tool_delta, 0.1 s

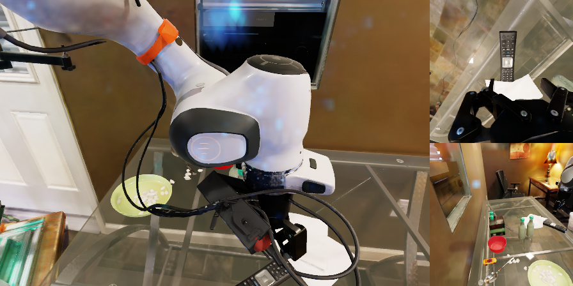R 102 407 300, 9 99 5, -53 0 85, 90. Camera 555, 0 52 85, 100 0 0

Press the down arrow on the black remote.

R498499504500500500500
